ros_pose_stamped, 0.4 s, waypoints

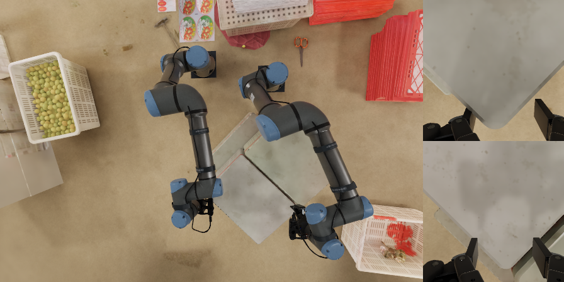R -665 -436 517, -6 24 -97, 97 24 0, 60. L -700 2 455, 7 -23 -97, -97 -24 -1, 64. Camera -242 -56 1617, -15 8 -99, 21 -97 -11
right_pose: {position: {x: -0.6648, y: -0.4363, z: 0.5169}, orientation: {x: -0.611, y: -0.782, z: -0.074, w: 0.099}}
right_gripper: {position: 0.0605}
left_pose: {position: {x: -0.6999, y: 0.0018, z: 0.4546}, orientation: {x: 0.782, y: -0.611, z: 0.097, w: 0.070}}
left_gripper: {position: 0.0643}

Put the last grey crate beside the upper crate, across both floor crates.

right_pose: {position: {x: -0.6647, y: -0.4363, z: 0.5168}, orientation: {x: -0.611, y: -0.782, z: -0.074, w: 0.099}}
right_gripper: {position: 0.0607}
left_pose: {position: {x: -0.6993, y: -0.0064, z: 0.4538}, orientation: {x: 0.783, y: -0.610, z: 0.099, w: 0.071}}
left_gripper: {position: 0.0634}
